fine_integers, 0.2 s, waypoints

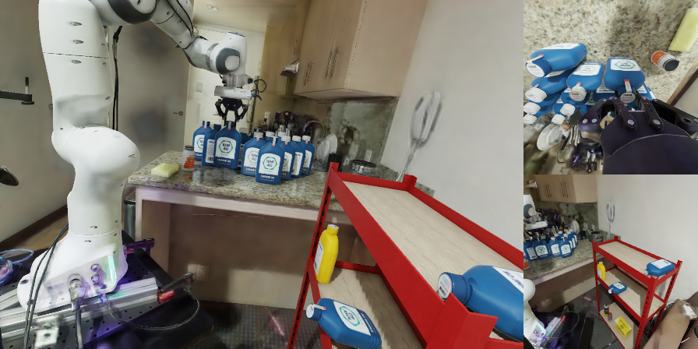R 568 176 225, 25 20 -95, -68 73 -3, 37. Camera -196 -661 342, 75 61 -27, 66 -74 15
56821,17602,22458,-10353,26314,1337,3708

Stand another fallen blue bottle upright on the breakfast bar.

58929,19338,21619,-10711,26089,1908,31
